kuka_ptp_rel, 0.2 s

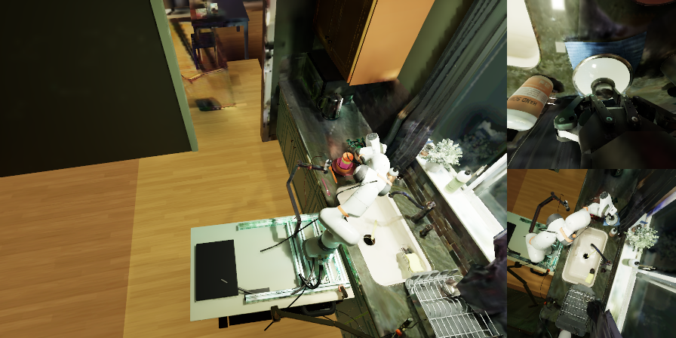R joints 35 50 23 -76 -49 135 65, 544 612 63, 42 9 -91, -23 97 -2, 42. Camera -558 -589 1702, 7 60 -80, 99 -12 0

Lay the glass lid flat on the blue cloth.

PTP_REL {A1 0.00, A2 0.07, A3 -0.03, A4 0.06, A5 -0.06, A6 0.18, A7 0.07}
GRIP(8.5)
